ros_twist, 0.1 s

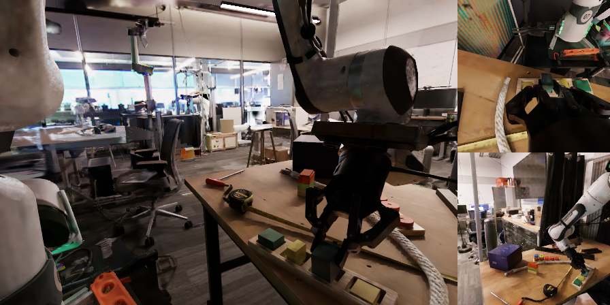R 366 -173 41, -73 -3 -68, -4 100 0, 27. Camera 71 -308 258, 62 75 -21, 77 -64 -3

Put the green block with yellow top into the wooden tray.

twist: {linear: {x: -0.007, y: -0.002, z: -0.012}, angular: {x: 0.00, y: 0.00, z: 0.00}}
gripper: {position: 0.000}
